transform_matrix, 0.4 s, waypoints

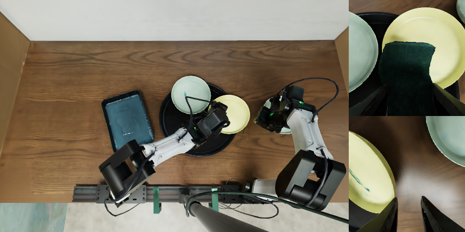R 283 -313 91, 14 17 -98, -45 -87 -21, 29. L 291 -125 100, 49 -42 -77, -56 -82 10, 51. Camera 36 35 922, 31 0 -95, 0 -100 0
right matrix: 0.884 -0.446 0.142 0.283 -0.466 -0.869 0.168 -0.313 0.049 -0.215 -0.975 0.091; gripper: 0.029
left matrix: 0.671 -0.557 0.489 0.291 -0.379 -0.825 -0.420 -0.125 0.637 0.096 -0.765 0.100; gripper: 0.051

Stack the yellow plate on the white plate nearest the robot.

right matrix: 0.899 -0.411 0.153 0.287 -0.429 -0.896 0.114 -0.296 0.090 -0.168 -0.982 0.099; gripper: 0.028
left matrix: 0.641 -0.606 0.472 0.290 -0.399 -0.788 -0.469 -0.146 0.656 0.112 -0.747 0.099; gripper: 0.011
